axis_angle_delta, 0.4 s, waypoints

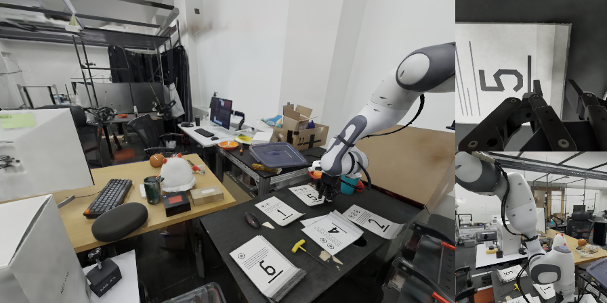R 538 -310 37, 7 -2 -100, -92 38 -7, 35. Camera 241 588 615, 72 -60 -36, -64 -77 0

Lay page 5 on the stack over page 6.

position: 0.2 -0.1 -1.6; rotation: -0.52 -0.85 -0.11 0.7; gripper: 3.5
